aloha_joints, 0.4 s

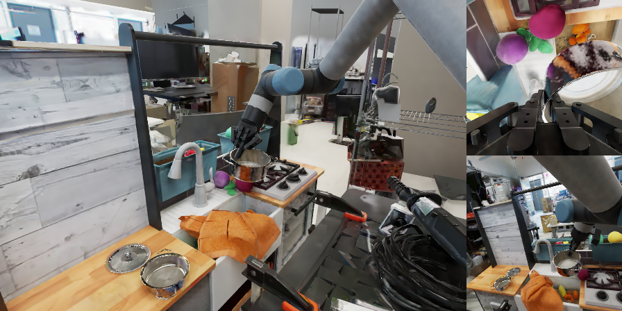R joints -215 -41 84 -124 -61 58, 701 -175 265, 17 47 -87, -98 11 -13, 7. Camera 181 459 550, 61 -72 -34, -76 -65 0
[-3.746, -0.722, 1.460, -2.163, -1.069, 1.009, 0.09]

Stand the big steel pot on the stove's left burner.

[-3.922, -0.559, 1.241, -2.203, -1.006, 1.528, 0.00]
